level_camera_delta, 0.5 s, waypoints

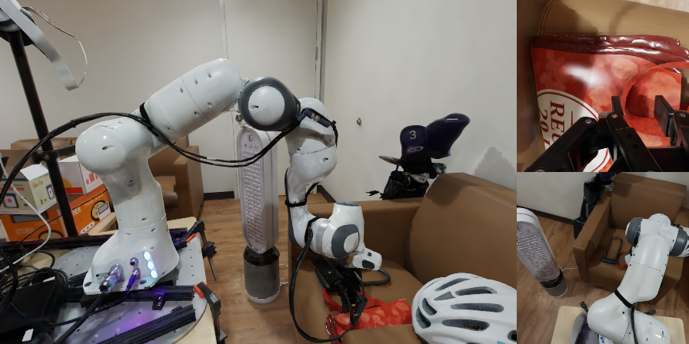R 250 651 597, 3 98 -17, -24 18 95, 35. Camera 517, -1 30 95, 100 4 0

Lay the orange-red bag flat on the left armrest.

R512539492500498497501
